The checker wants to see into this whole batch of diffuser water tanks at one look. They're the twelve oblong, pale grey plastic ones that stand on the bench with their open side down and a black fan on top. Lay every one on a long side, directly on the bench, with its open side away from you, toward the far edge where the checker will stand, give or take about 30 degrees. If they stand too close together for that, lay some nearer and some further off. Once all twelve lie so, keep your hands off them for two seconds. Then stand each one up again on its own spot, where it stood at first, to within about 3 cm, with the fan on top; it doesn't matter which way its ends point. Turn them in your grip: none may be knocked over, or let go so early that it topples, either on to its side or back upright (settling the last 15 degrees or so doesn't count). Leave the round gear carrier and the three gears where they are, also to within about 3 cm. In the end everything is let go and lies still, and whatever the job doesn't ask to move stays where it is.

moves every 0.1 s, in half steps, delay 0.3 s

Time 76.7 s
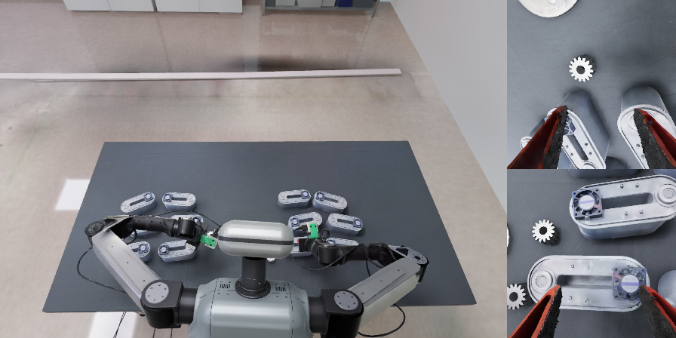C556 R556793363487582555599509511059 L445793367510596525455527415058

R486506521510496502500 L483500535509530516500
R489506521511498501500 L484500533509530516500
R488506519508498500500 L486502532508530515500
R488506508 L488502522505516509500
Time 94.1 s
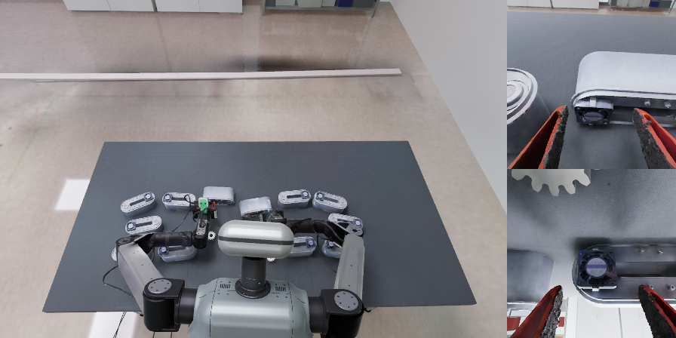C556 R520807403490579560401500484057 L446807416501541591600498500058

R528478515 L469478501497500503500
R528484513499500499500 L467482500
R529484514 L469482501497502503500
R528484515 L469486501
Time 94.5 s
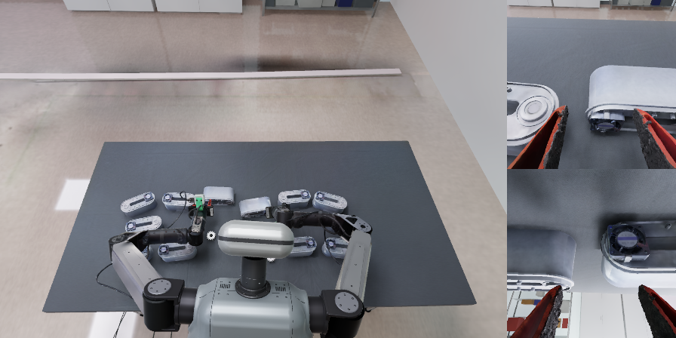C556 R527801407493580559401501486057 L441802416500543590600499500058

R528486515499502499500 L466486501496500501500
R530486516 L467488500
R529486517 L467488500497500503500
R532488517500502500500 L467492500497502503500
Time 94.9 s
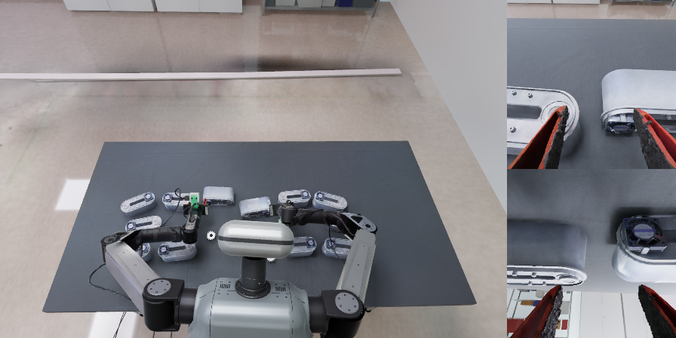C556 R531799408493581558401502485057 L436799416501545589600500499058

R533492516 L467492500496502501500
R532490517499502499500 L465492500
R532490517 L465492500497500503500
R530490518499502499500 L466494498494500503500
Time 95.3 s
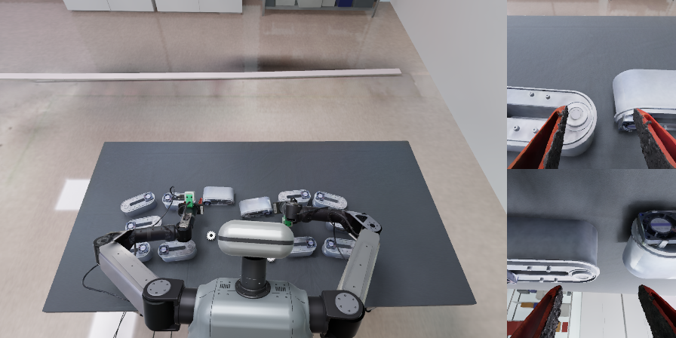C556 R536797410493582557401502485057 L431798416502548588600500498058

R530492516 L467494500
R530494516 L467492503497502503500
R532494514499502499500 L467496500496502501500
R532496514 L465496500497500503500
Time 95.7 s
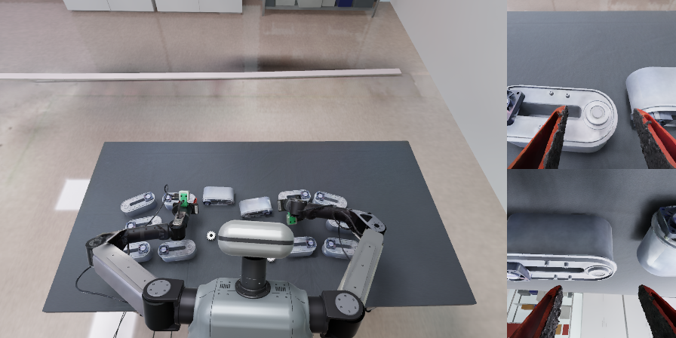C556 R540797413494583556401502485057 L425798415502551586600501498058

R530494516 L463496501497500503500
R530496516499502499500 L465498500494500503500
R530496516 L463496501
R530496516499502499500 L463496501497500503500
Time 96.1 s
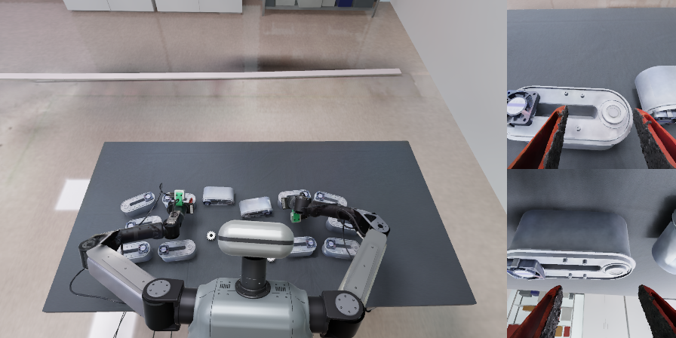C556 R545797415494583555401503486057 L421797415503553585600501496058

R530496516 L463500501
R530498516 L462498503497500503500
R529498514497502500500 L465500500496500504500
R526498511 L469498501
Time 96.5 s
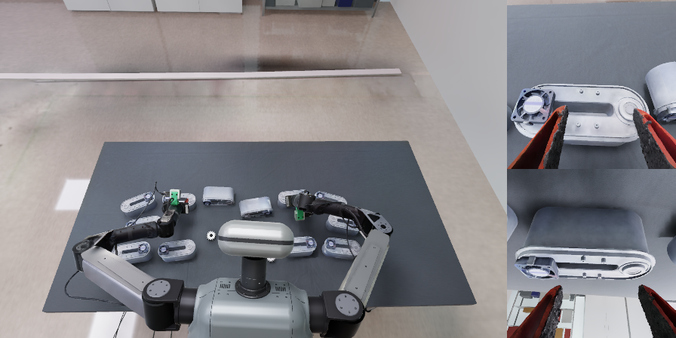C556 R550797417495584553401503486057 L416797415504556583600501495058

R523496514 L470498503496500501500
R522496512 L473498500
R519498509 L474496502
R518498508 L476498500
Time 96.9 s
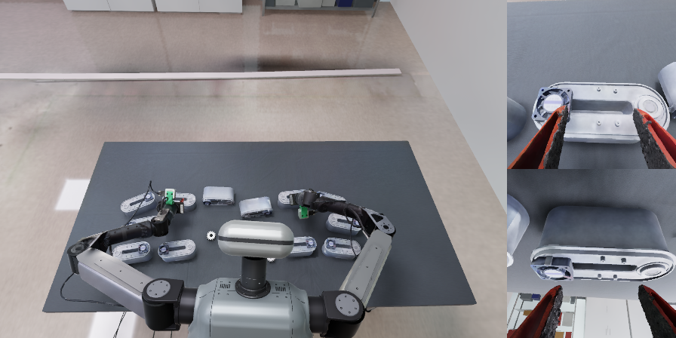C556 R554797419496585552401503486057 L411798415504558581600502494058

R518498508499502499500 L479500500497500503500
R517496509 L479500500
R514496509 L481498503
R512496508 L483498502
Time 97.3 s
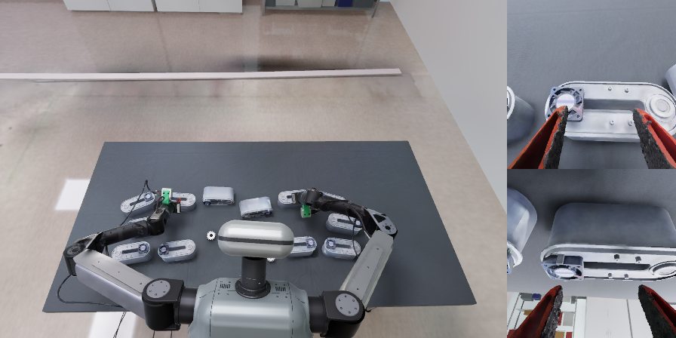C556 R557798420496585552401503486057 L407798415504559580600502494058

R511496506 L486500499
R513496505 L486500499499500501500
R511496506 L487500501
R511498506 L484498501
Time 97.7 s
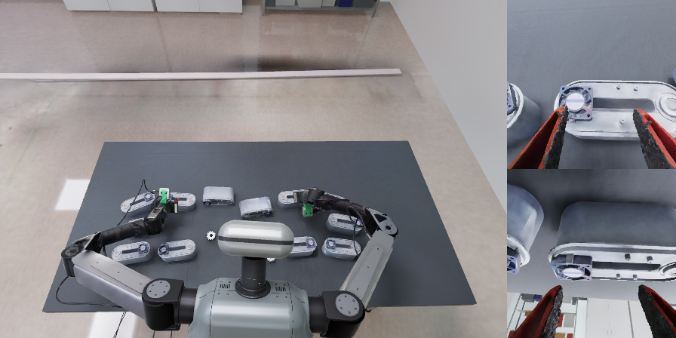C556 R559798422497586551401504487057 L405798415504560580600502494058

R510498505500500500500 L487498501499500501500
R510496505 L487498501
R511496506 L486498502
R511496506 L487498501
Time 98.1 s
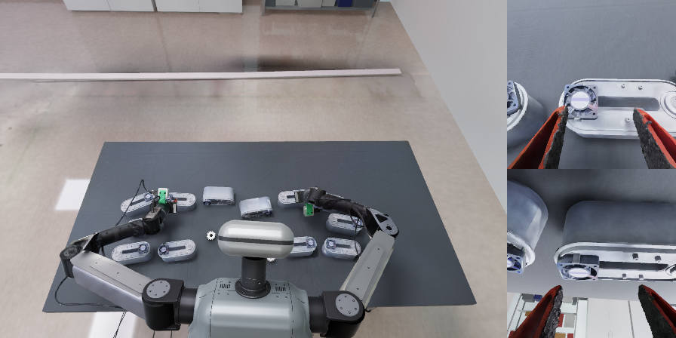C556 R561798422497586551401504487057 L403798414504561579600502493058

R510496505499502499500 L487500501499500501500
R510498505 L487500501
R508496506 L487498501
R508496506 L486498502499500501500
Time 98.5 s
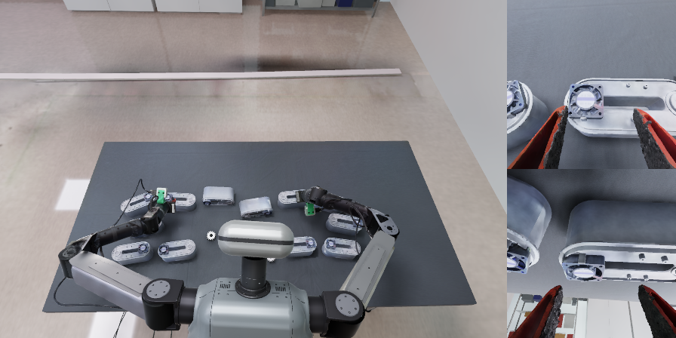C556 R562798423496586551401504486057 L402798414504561579600502493058

R504496504 L489498502
R504496504 L491496502
R503496503 L496496501
R503496503 L497498500
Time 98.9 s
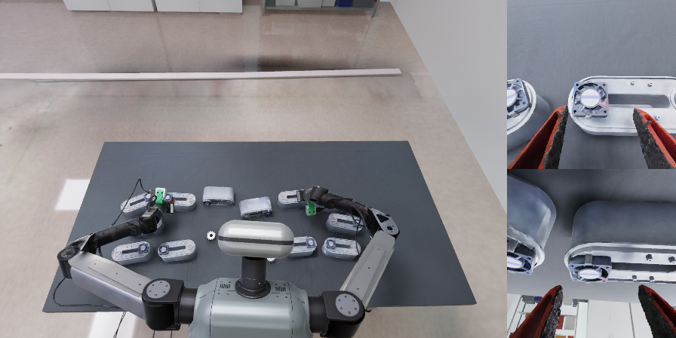C556 R563798423497587550401505487057 L400798414505562578600502493058

R501496501 L497498500
R501496501
R501496501
hold
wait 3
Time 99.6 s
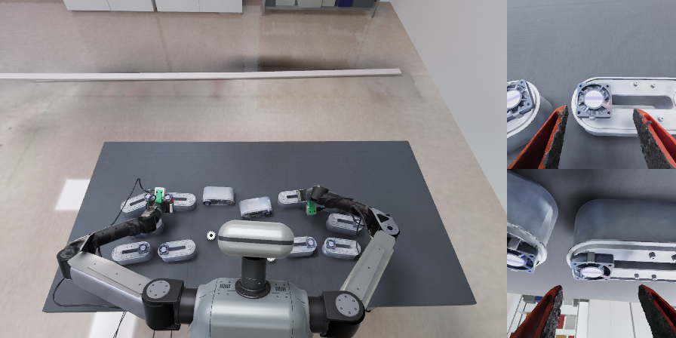C556 R564798424497586550401505487057 L400798415504562578600502493058

R503504500 L497504506
R503510500 L497508508
R507514499 L495510510
R507514499 L498512510501500501500
R506514497 L500510506
R504514496 L504510504
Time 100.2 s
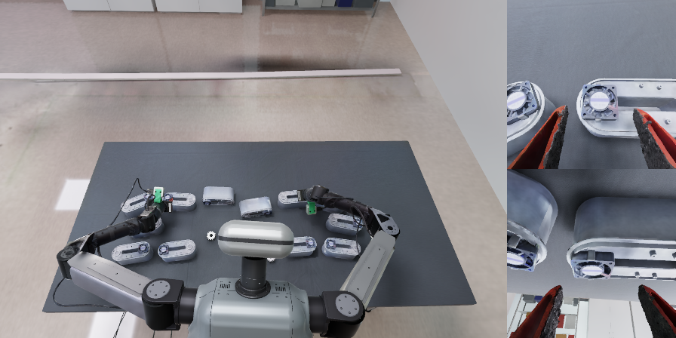C556 R564798424497586551401504487057 L398798415503562578600503494058

R504514496 L503510503
R506516497499502501500 L503512503
R506516497 L504512504
R504514496 L503512503
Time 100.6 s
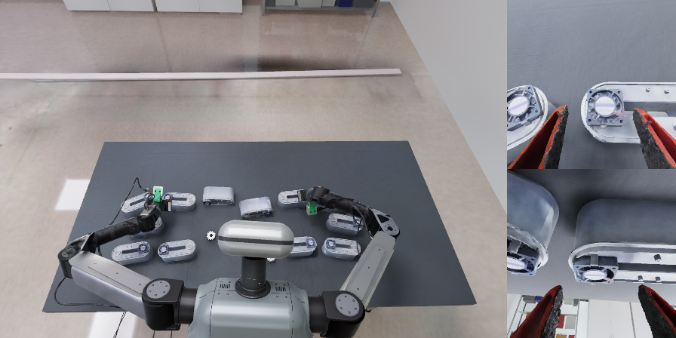C556 R564799424497586551401504487057 L397799417503562579600504494058

R503514497 L504510504
R503512497 L503510503
R503514497 L503510503
R500514497 L503512500
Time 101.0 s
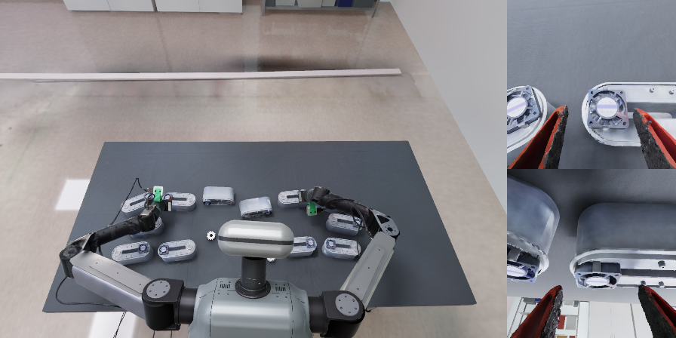C556 R565801424497586550401503488057 L397800418503562579600504494058

R503516497 L503512500
R500514497 L506512500
R500516497 L504512502
R497516497 L504512502
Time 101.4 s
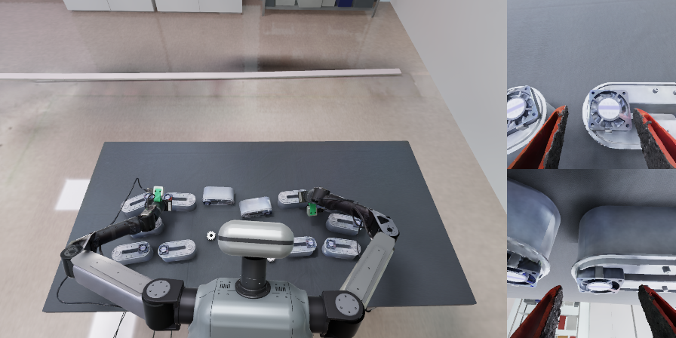C556 R565802424497586550401503488057 L396801418503562579600504494058

R499514496 L503512500
R497510497 L504508499
R499508499 L504506499
R499506499 L506504500
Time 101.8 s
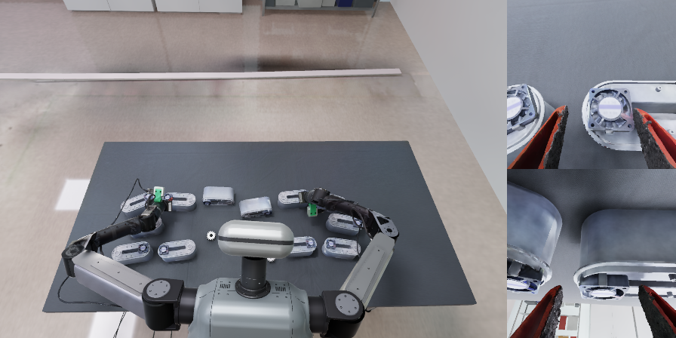C556 R566803424497586550401503488057 L396803419503562579600504494058

R499506499 L504504499
R497506497 L504504499
R499506499
R500504497
hold
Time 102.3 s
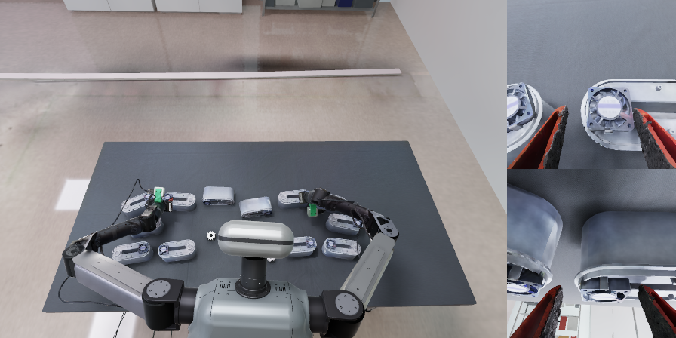C556 R566804424497586550401503489057 L396803418503562579600504494058

hold
hold
R500500500500500500460 L500500500500500500460
R500500500500500500460 L500500500500500500460
R500500500499500499460 L499500501500498500460
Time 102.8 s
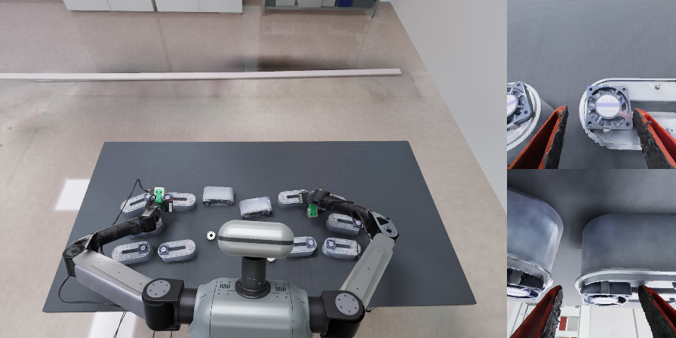C556 R567805424497586550401504489057 L397804418503562579600504493058

R500500500500500500463 L497500500500498500462
R500500500500500500463 L497500500500500500462
R500500500500500500463 L497500500500500500462
hold
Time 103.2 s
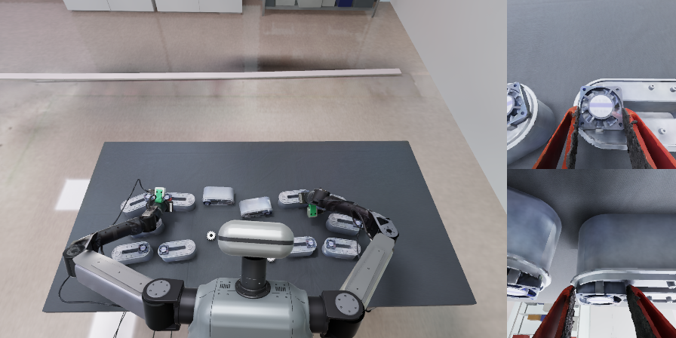C556 R566804424497586550401503488038 L397804418504562579600503493039

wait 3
R497484500500504503490 L500480500500500503490
R497468500501508504490 L500458500500502506490
R497470503503510506490 L506454500500506508490
R495474510504510507490 L507452505501508510490
R497482508504510507490 L508458503502510511490
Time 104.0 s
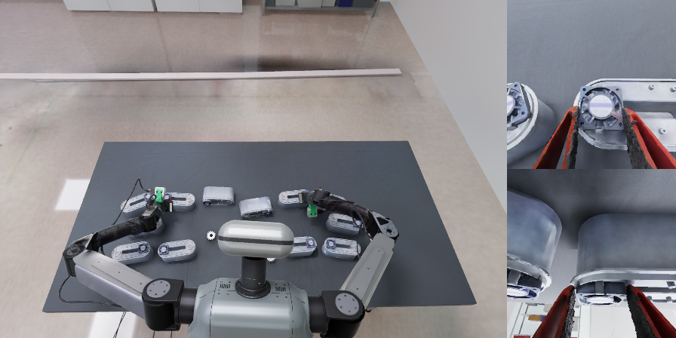C556 R566804423498587550401503490038 L397803418503562578600504493039

R495484507504510507490 L510458502502510511490
R495484507504508507490 L507462502501508510490
R494484508505516512490 L511464503501514516490
R490482509506524516490 L514462503499520523490
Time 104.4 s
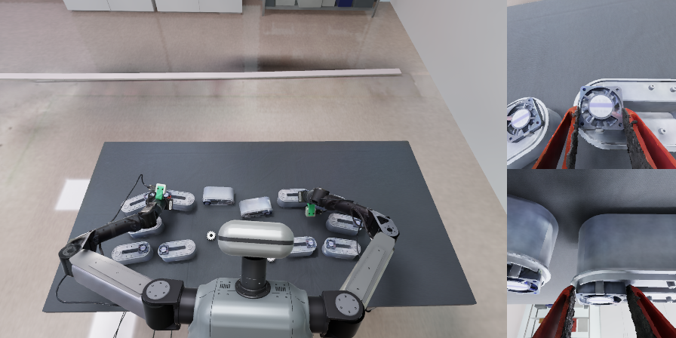C556 R565802423497587550400498497038 L398796418502563578598512487039

R491484508506518513490 L515470502499516517490
R488486508506520516490 L515470502502516520490
R487488509508528520490 L515474502499522528490
R484490509507530523490 L521474502497526530490
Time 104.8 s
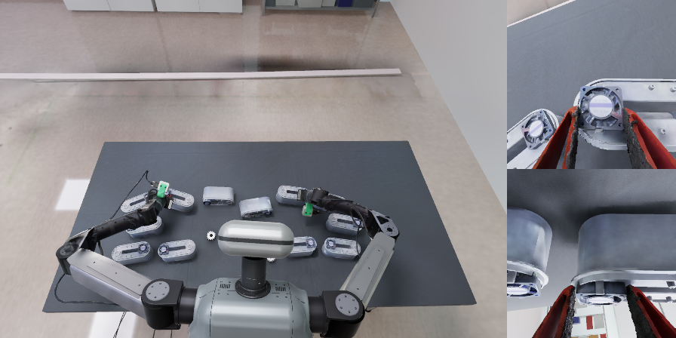C556 R564801423497585552401490510038 L399791418502564577594524477039

R483494505506528524490 L522474504499526528490
R481496503506528524490 L524478502499526528490
R480498505506528524490 L527482503497526530490
R480500505506528524490 L525484504497528530490
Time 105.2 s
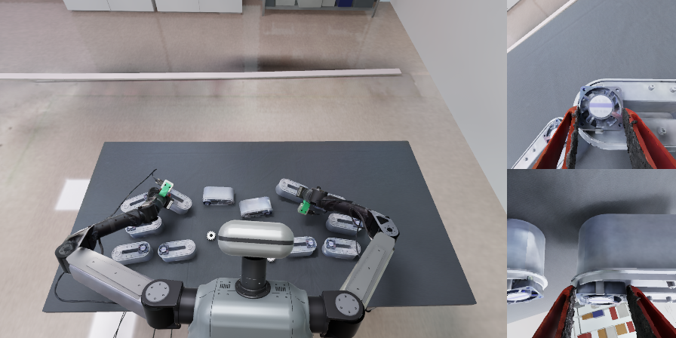C556 R564799425497583556408476531038 L400787418499566575583542464039

R477500505505528526490 L527486503499528528490
R476500503506528527490 L524488502499528528490
R476500503506526527490 L524492502497528530490
R476500503506526527490 L524492502497528530490
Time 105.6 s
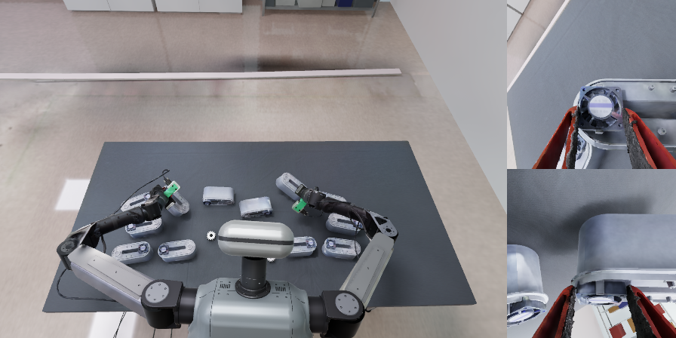C556 R562799426496580560423460549038 L402785418498568574564558449039

R480500505506526527490 L527494503497528527490
R477500505505526526490 L525494501497528527490
R479502503505526526490 L525496501496528528490
R477502505506526527490 L525496501496528528490
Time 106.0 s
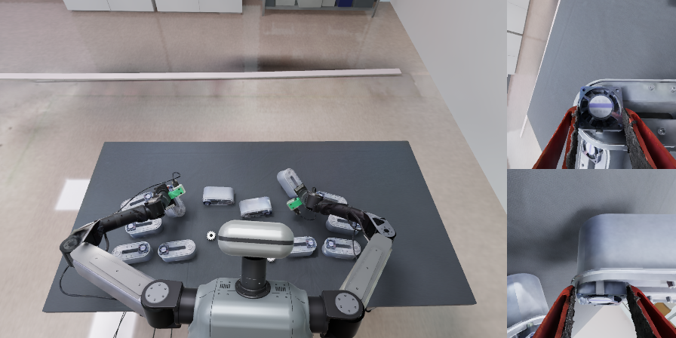C556 R559800426495577564444445562038 L405785418497569572539567437039

R479502503504526529490 L527498503497528527490
R479502503504524529490 L524500502497528527490
R477502505506524530490 L523502501496530528490
R479504503506524530490 L523504501496530528490
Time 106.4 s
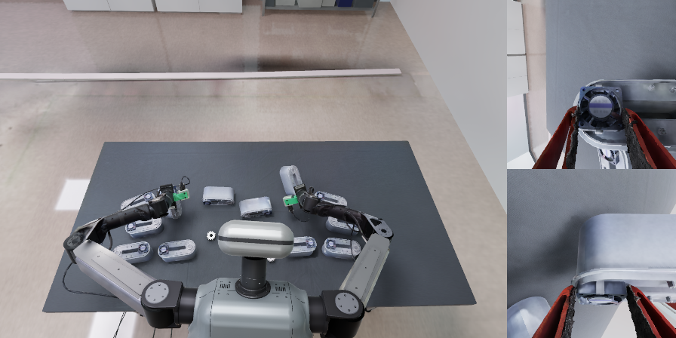C556 R557801427494574567470434569038 L408786418496571570512570430039

R479504503504524529490 L523506501496528528490
R480504505504524529490 L524510500495528527490
R480502505504524529490 L524510500495530527490
R480504505504524531490 L520512501495530527490
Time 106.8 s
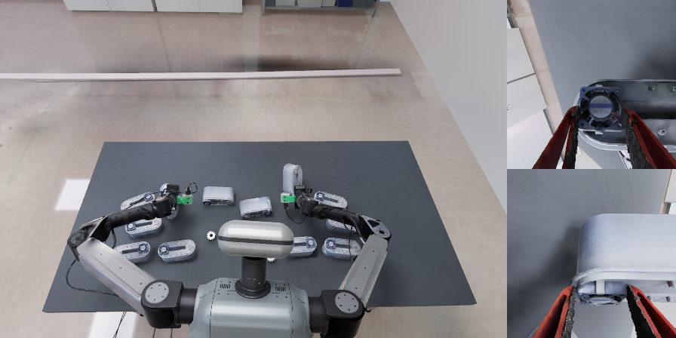C556 R554802427493570571499429571038 L411787418496572569483568428039

R480504505504524531490 L517512501495528527490
R480506505503522530490 L520514501495528527490
R480506505503522530490 L523514501495528527490
R480504505504522531490 L523516501495530527490
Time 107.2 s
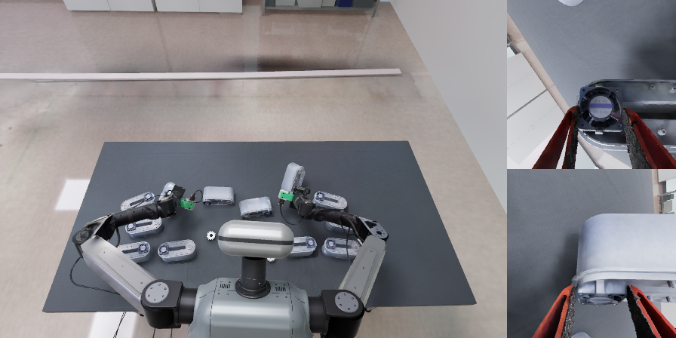C556 R551803428492567574527430566038 L414789418495574567455559432039

R480506505504522531490 L520518501495530527490
R483506505504522531490 L518520499495530527490
R483506505504522531490 L520520501495530527490
R480508505503520533490 L521522502495530527490
